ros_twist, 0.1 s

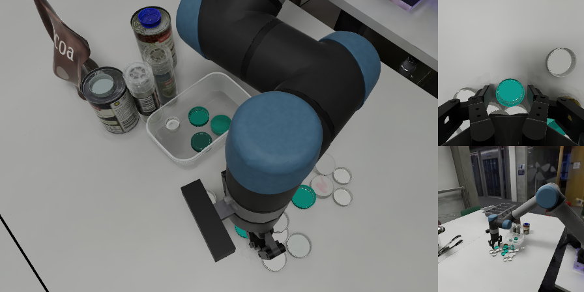R 692 231 25, 1 0 -100, -26 -97 0, 51. Camera 808 298 547, -30 -34 -89, -74 67 -1

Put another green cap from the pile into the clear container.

twist: {linear: {x: -0.003, y: -0.001, z: 0.004}, angular: {x: 0.00, y: 0.00, z: 0.00}}
gripper: {position: 0.011}
